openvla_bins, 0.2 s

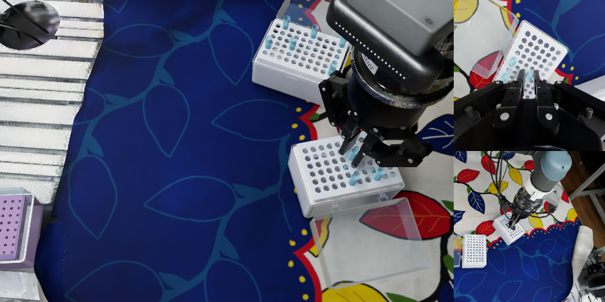R 152 -1 545, 0 46 89, -67 -66 33, 17. Camera 564, 0 -45 -89

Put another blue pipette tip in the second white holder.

128 129 128 129 129 129 0
